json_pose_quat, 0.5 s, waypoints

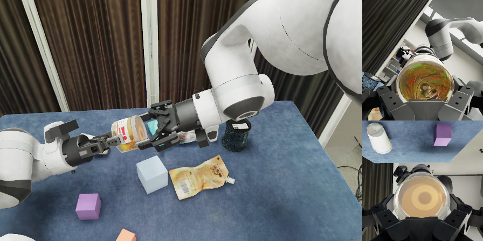R 422 71 233, -9 94 -34, -100 -9 1, 85. L 421 106 222, 8 -94 34, -83 12 54, 81. Camera -57 -3 722, 73 -5 -68, -4 -100 3
{"right": {"position": [0.422, 0.071, 0.233], "rotation": [0.384, -0.602, 0.556, 0.426], "gripper": 0.085}, "left": {"position": [0.421, 0.106, 0.222], "rotation": [0.709, 0.521, -0.244, 0.407], "gripper": 0.081}}

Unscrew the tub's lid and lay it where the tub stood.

{"right": {"position": [0.422, 0.071, 0.235], "rotation": [0.386, -0.602, 0.555, 0.426], "gripper": 0.081}, "left": {"rotation": [0.708, 0.522, -0.244, 0.407], "gripper": 0.041}}
